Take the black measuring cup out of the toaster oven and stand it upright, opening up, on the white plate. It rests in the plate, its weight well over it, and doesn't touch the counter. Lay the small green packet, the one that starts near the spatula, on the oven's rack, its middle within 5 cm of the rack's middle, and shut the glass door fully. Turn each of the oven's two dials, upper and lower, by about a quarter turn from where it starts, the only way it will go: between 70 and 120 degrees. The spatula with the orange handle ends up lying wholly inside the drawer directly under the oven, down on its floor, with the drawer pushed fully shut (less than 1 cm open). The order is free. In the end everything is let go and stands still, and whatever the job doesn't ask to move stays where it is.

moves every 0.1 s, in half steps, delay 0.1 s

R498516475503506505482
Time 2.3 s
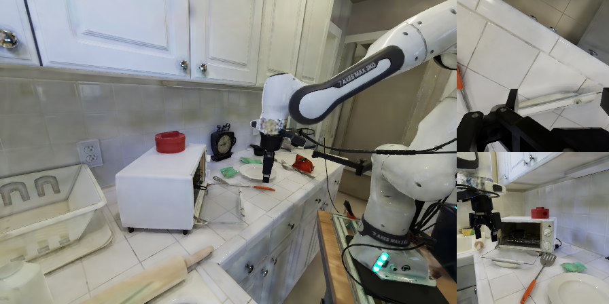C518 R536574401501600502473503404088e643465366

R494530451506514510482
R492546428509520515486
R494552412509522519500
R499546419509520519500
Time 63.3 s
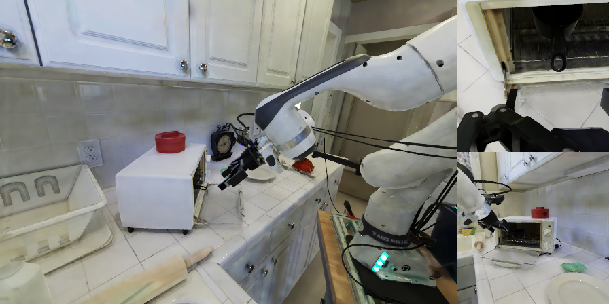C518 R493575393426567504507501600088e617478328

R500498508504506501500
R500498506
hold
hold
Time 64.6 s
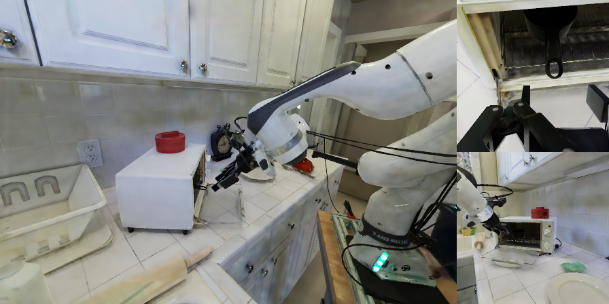C518 R488579395427567509512500599061e610481325

R453516506
R460512502
R465510501
R473506501
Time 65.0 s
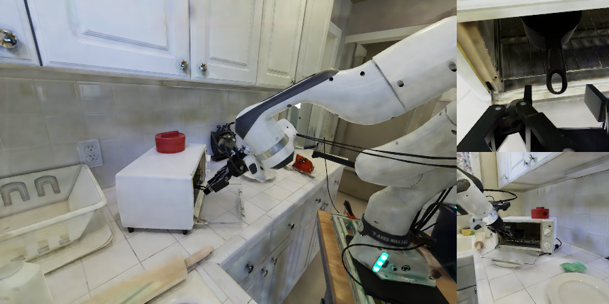C518 R481583396427568509513501599060e602483326

R475504502
R477502502
R477504502
R477504502
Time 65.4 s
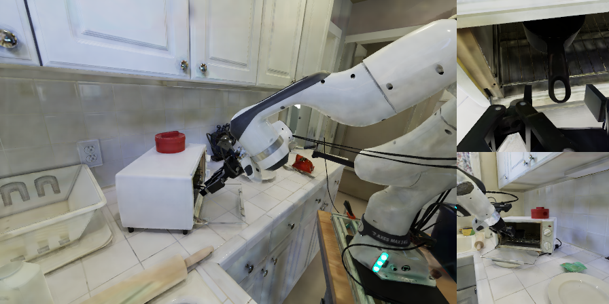C518 R478584396427568508513502599060e599484327

R475506502504496501500
R477504500504496501500
R482500499504496501500
R485498500
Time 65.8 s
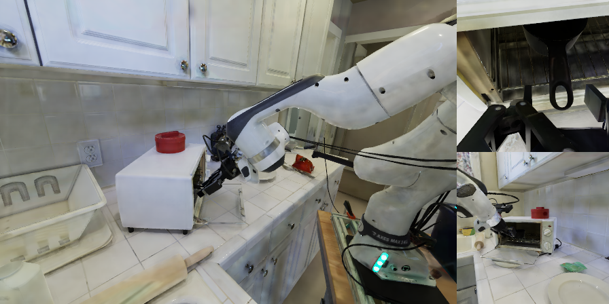C518 R476586396427568509513501599060e596485327

R490496499
R492496500
R492496500
R492496498
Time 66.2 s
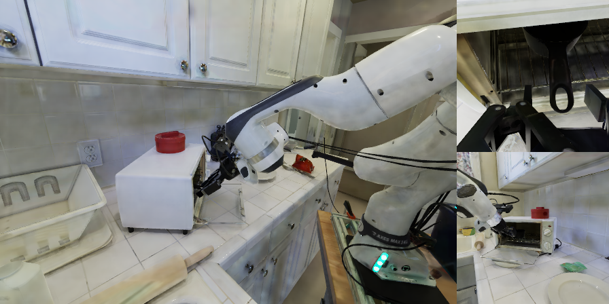C518 R476586396427568509513500599060e596486326

R494498498
R496498499
hold
hold
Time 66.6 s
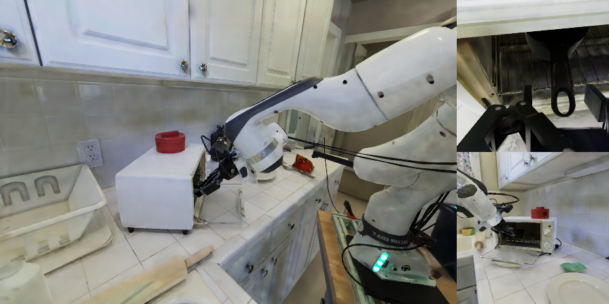C518 R475586396427567509512500599060e595486326

hold
hold
hold
R500498500499500502460
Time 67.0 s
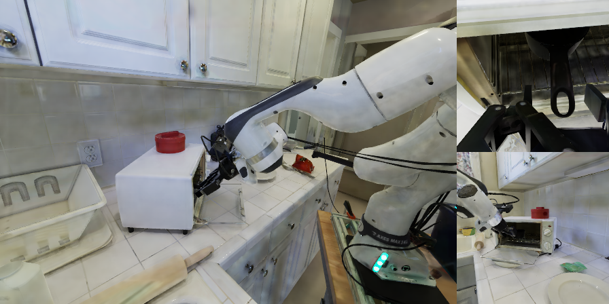C518 R475586396427567509511499599060e595487325

R500498500499500502460
R502498501500500500460
R502498501500500500460
R502500501500500500465
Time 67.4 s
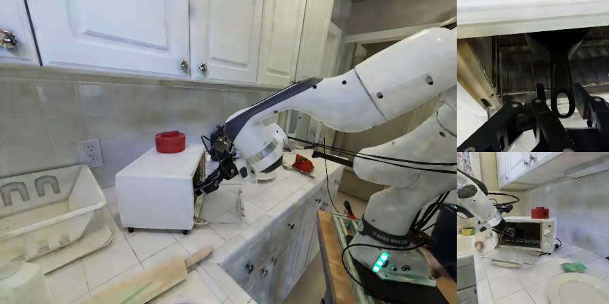C518 R475585396426567509511500599031e595487325

R502500499500500500473
R502500499500500500473
R502500499500500500473
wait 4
R513488497
R525474498
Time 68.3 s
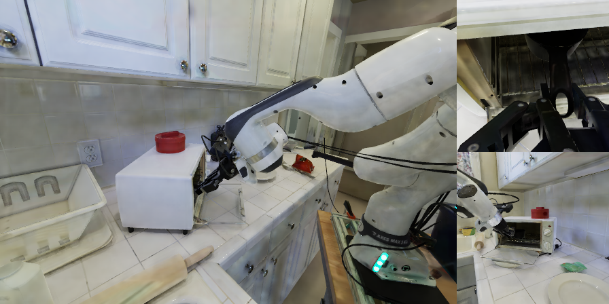C518 R475585397426567509511500599026e596486325

R554474498498504499490
R581482499499510498490
R594496498497512495490
R602504504497518495490
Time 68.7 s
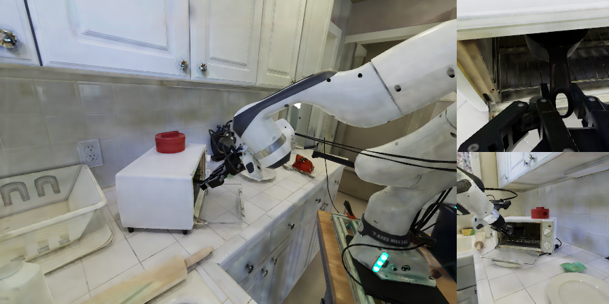C518 R480580397425565511513499599026e602484324

R605508511497524495490
R607508518497530497490
R600508537497526497490
R592510553497520497490
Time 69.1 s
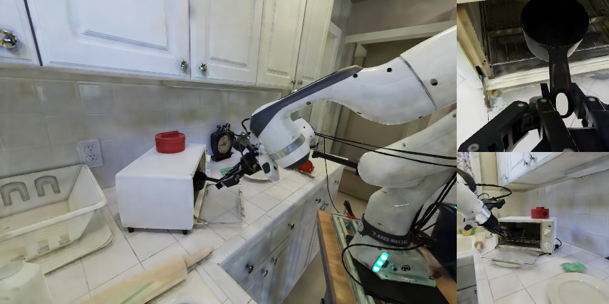C518 R494580399427566518523499597026e612482323

R584508567497516497490
R574508581499510498490
R565510581
R561512584
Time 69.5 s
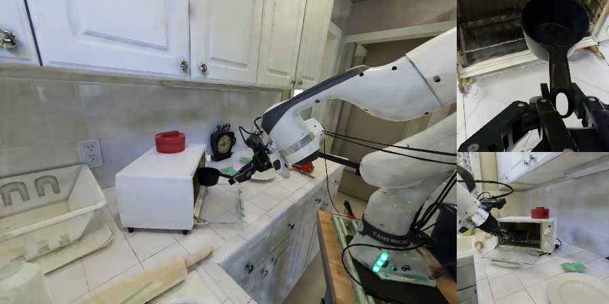C518 R505580409428566522530501595026e616480324

R544512561
R544514561502500494490
R547516564502502494490
R555518574500504494490e476486529
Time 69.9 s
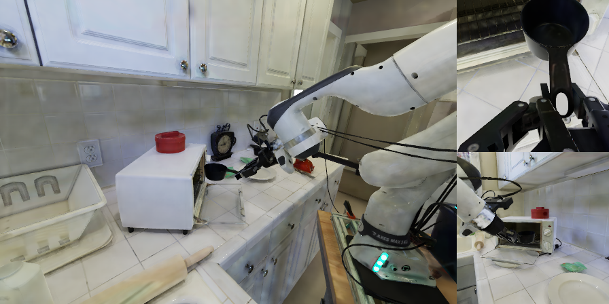C518 R511580419428565523531501595026e615479326

R544518559500502494490e480486528
R548520560500510494490
R552524561498518493490
R557526565498522493490
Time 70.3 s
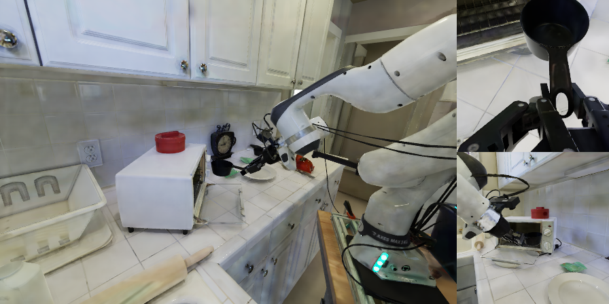C518 R518580429429565527535500594026e612478329

R564528571498534493490
R568528574497544495490
R570532572497550495490
R569534568498552493490
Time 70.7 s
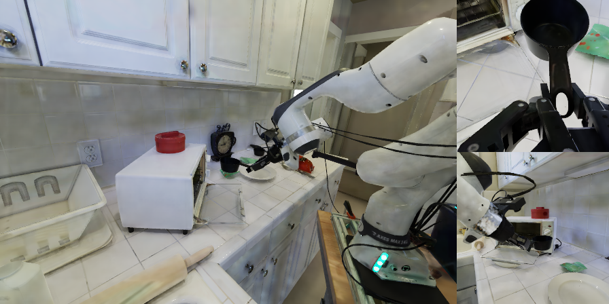C518 R526581439434565537550501587026e608478330

R567532567498554493490
R563526568497556495490
R560522570497558495490e437510529
R560520572497558497490e430514529
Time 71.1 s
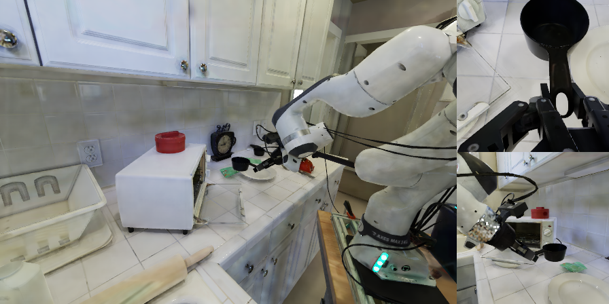C518 R536585449446566552570500572026e602479331

R541516550499542498490
R538514545499540498490
R539512541499538498490
R539510541499538496490
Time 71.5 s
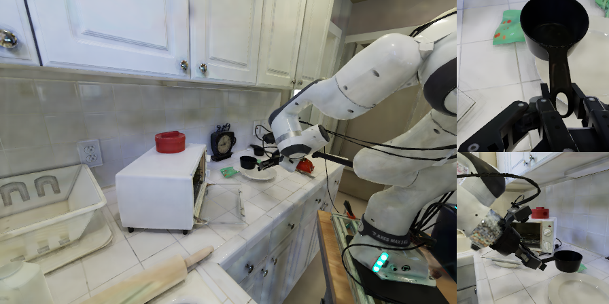C518 R543587457458566562583501556026e594481334

R527508530499528496490
R524506527501526496490
R523506523501524496490e464520503
R521506522501524496490
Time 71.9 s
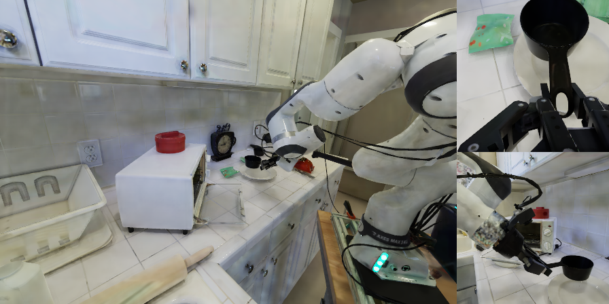C518 R547588462465567566589501545026e590482337

R520506520501522496490
R520504520501520496490
R520504518501520496490
R520504518501520496490e471520501
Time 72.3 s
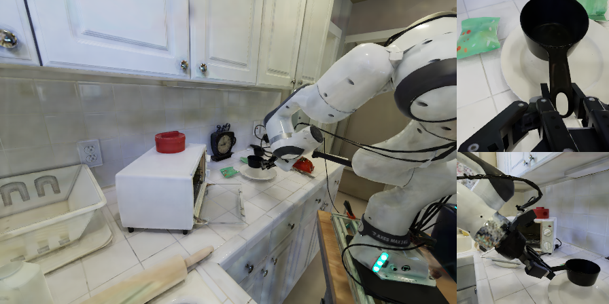C518 R549589464470567568592501539026e586484338

R516504517501518496490e473520499
R512502511501514496490
R508500508502510494490
R507498506502508494490
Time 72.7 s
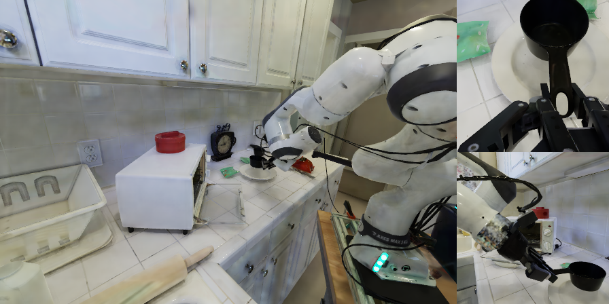C518 R551590466474567570594502533026e584485338

R505498503502506494490
R505500503502506494490
R505500503502506494490
R503500503501506496490
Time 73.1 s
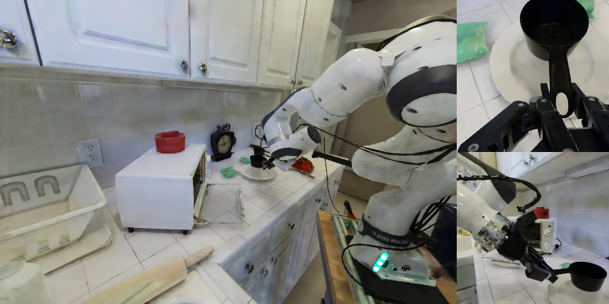C518 R551590466475567570595502532026e584486338

R501500504
hold
hold
hold
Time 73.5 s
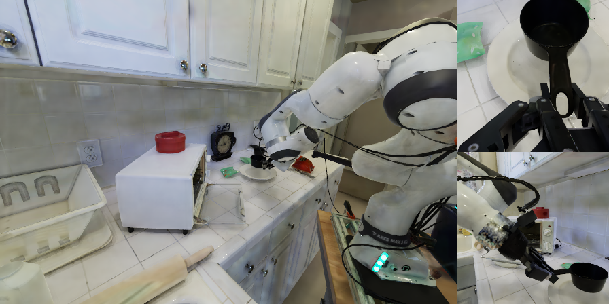C518 R552590467478567571595500530026e582487337

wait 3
R501518498498496499490
R501532498
R501540498
R500542500499494502490e467544475
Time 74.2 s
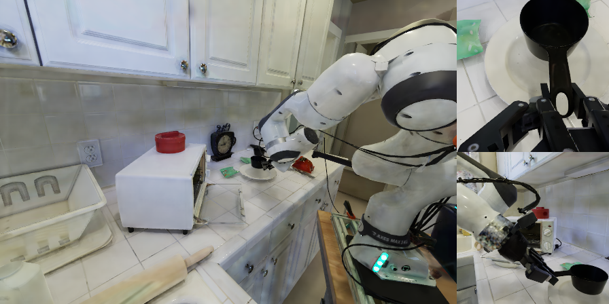C518 R552591466478567571595499530026e581488338

R499536502e467550469
R502532501
R502526501
R502524501
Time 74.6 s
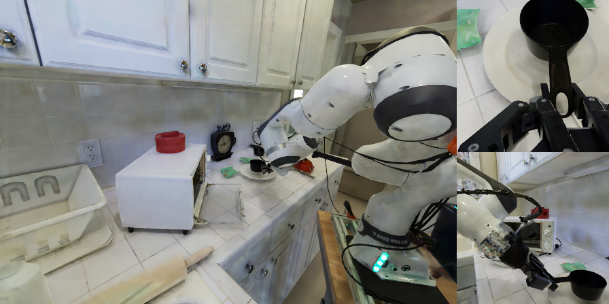C518 R552596466477568570595499531026e578492336

R502524501
R502524501e480544472
R502520501e482542473
R502514501
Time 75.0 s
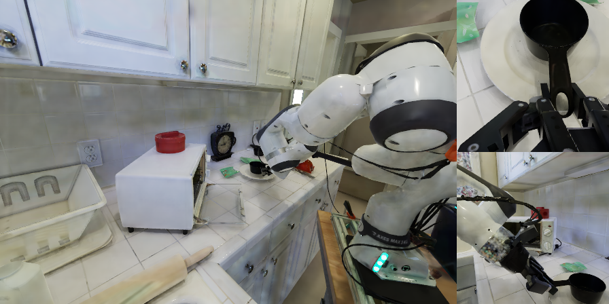C518 R552599466477568570595499532026e575496334

R502510501
R502506501
R502506501
R502504499
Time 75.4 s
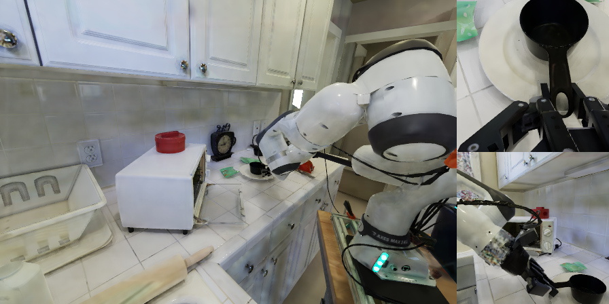C518 R552600467477567570595499532026e574499332

hold
hold
R499500496
R499500496
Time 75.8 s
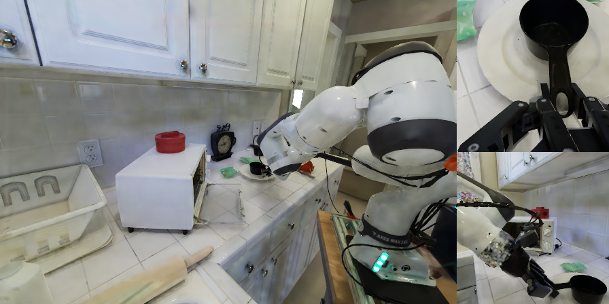C518 R552601467476567570595499532026e573500331

R499500496
R497500495
R497500495
hold
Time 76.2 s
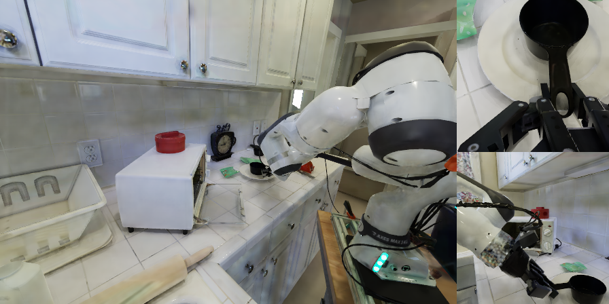C518 R552601467476567570595500532026e573500331

hold
hold
hold
hold
R500488500500500500540
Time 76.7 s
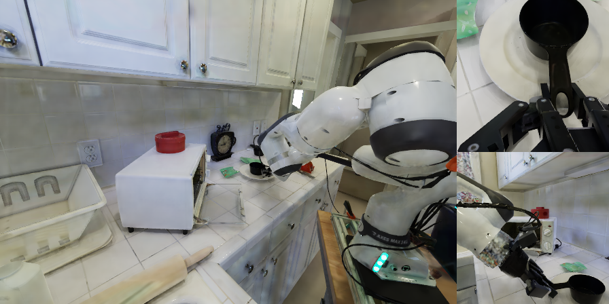C518 R552601466476567570595500533026e574500331

R502480499500500500540
R504448493500500500540
R505422487499500498540
R497400481499490498540
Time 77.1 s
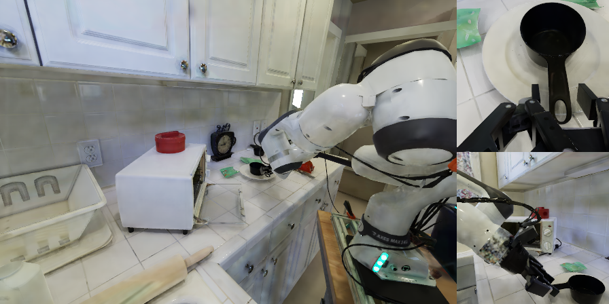C518 R552596467475565571595501533050e576498330

R488394476496482499533
R475432479496468499523
R467472485497460497513
R458504493499452498500
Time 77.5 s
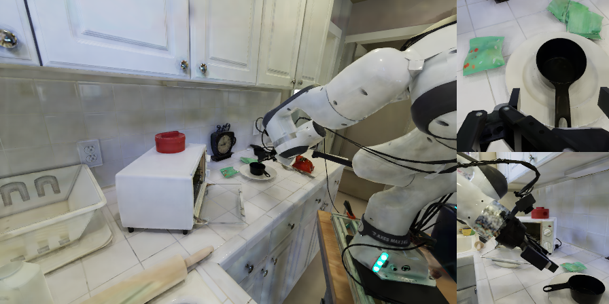C518 R547580465466563570591502542086e589488329

R454512500501450496500
R453508504505448497500
R454504511509448498500
R453502513511448499500
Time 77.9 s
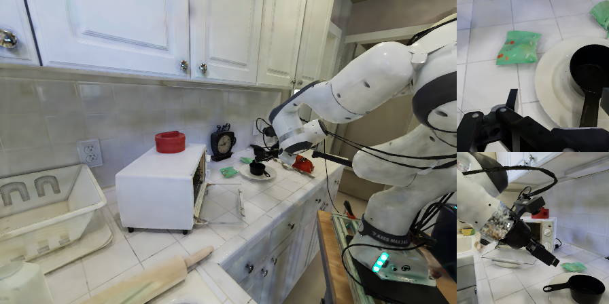C518 R538581463448563558577505564088e590486331

R455502515511448497500
R453504514509448496500
R448506515507448496500
R435508526501464490500
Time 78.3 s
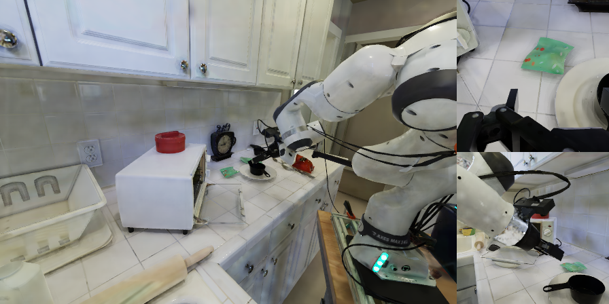C518 R530581463433559544557503582088e586486334

R422514537492480483500
R429516533490490483500
R439518536487508480500
R457518538484524475500
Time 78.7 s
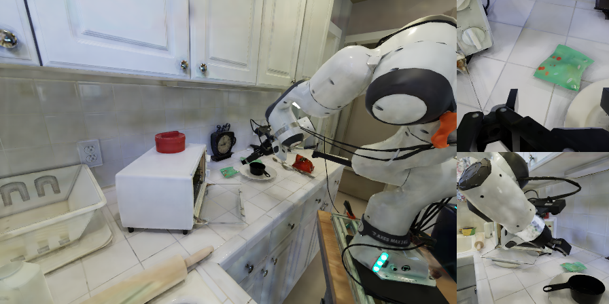C518 R521582466431564535547503588088e581486342

R463518540482536473500
R462514542482540473500
R464510544484540473500
R469508546488536476500
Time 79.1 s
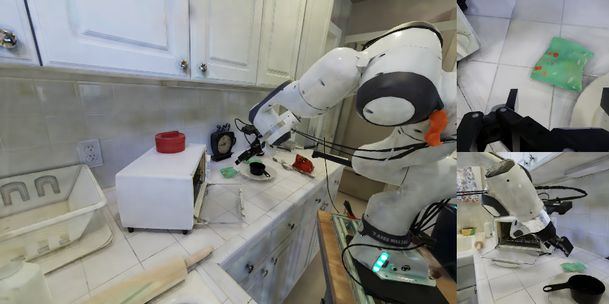C518 R516586469445575536560505580088e577487345

R476504545493532480500
R485502542498524485500
R488502538500522485500
R488504536500520485500
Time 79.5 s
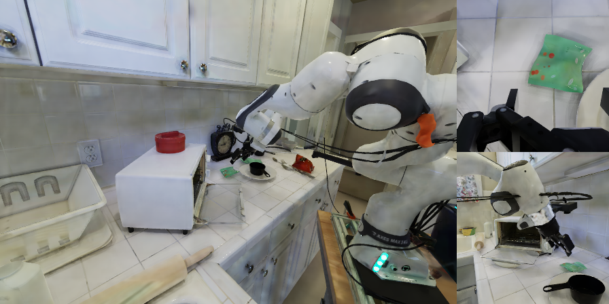C518 R513587472457582537570506571088e574490347

R485504535500520485500
R482504537498520485500
R483506533498518485500
R486504529501512488500
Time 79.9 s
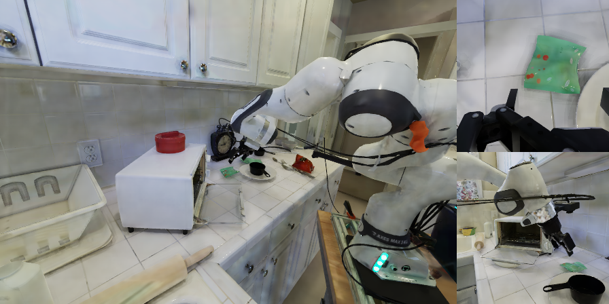C518 R511587474465586538577504564088e571493346

R491504527502508492500
R492504523503504495500
R492502521503502495500
R493500519
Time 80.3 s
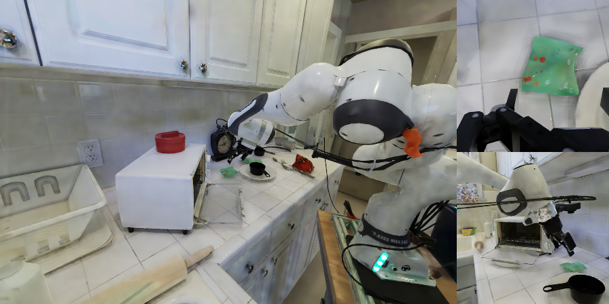C518 R511588475468586539579502561088e568496346

R493498517
R495500511
R497500505
hold
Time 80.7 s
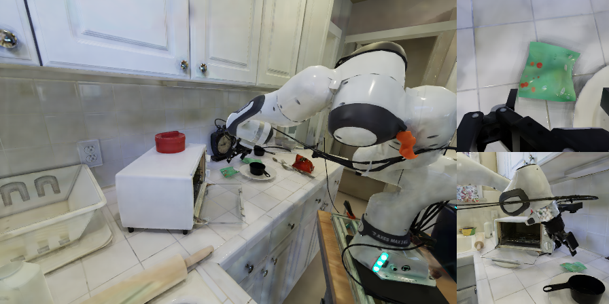C518 R510588477470587540580500561088e567497347

hold
hold
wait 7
R488518513499508502500
R476538529499514502500
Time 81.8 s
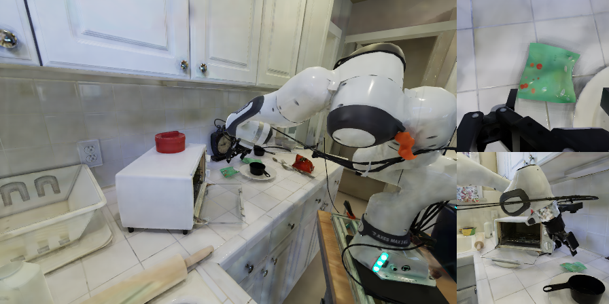C518 R510588478470587540580499560088e566498347

R463556548500522500500
R458564564502524499500
R466554559505520497500
R472552553507516498500
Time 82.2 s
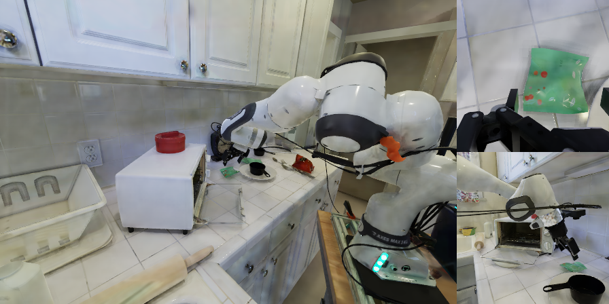C518 R506595481473588540585502553088e562503351

R474548545506514500500
R477534533506510502500
R481530526506506502500e473552507
R484528521505504503500e478546505
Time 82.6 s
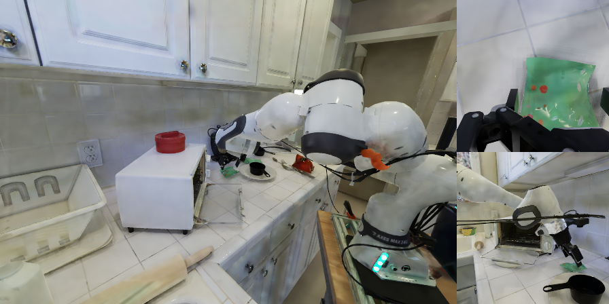C518 R504602485478588542588499548088e556510354

R487526517505502503500
R488520515
R488518513
R488516513
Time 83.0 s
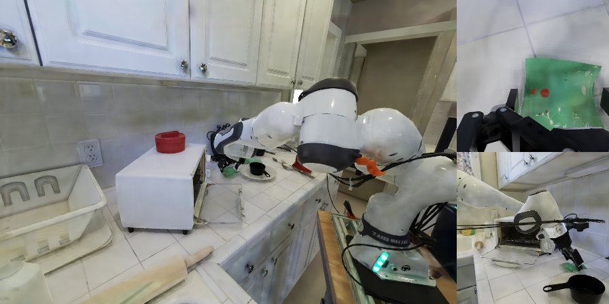C518 R503606486479588543588498547088e554515354

R488516513503500505500
R488516513503500505500
R490516514503500505500
R490512514503500505500
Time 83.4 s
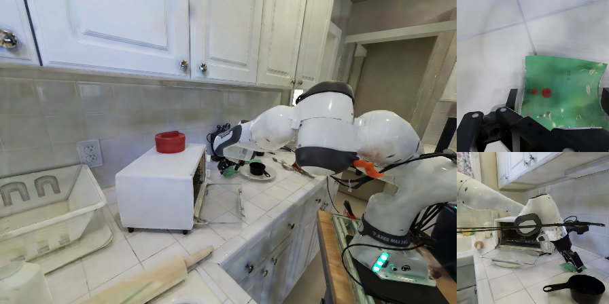C518 R503609486479588543589499546088e553516354

R490506514505500505500
R488500513505498505500
R489498512505498505500
R489496512505498505500e496512501
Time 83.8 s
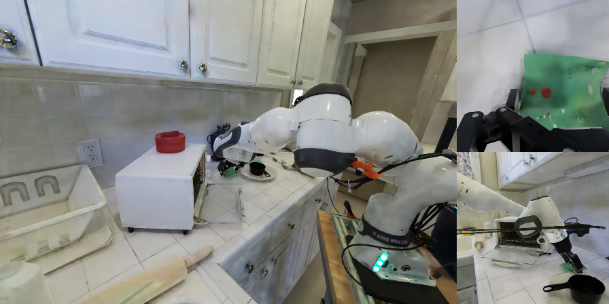C518 R503611486479588542589499546088e553517355

R489496512505498503500
R493496513505498503500
R495496511
R498496508
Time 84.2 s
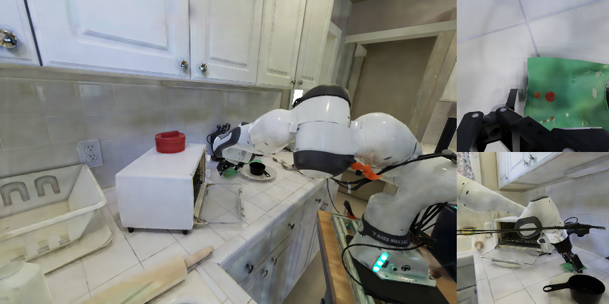C518 R502611487477587543589500546088e553518355

R499496504
hold
hold
hold
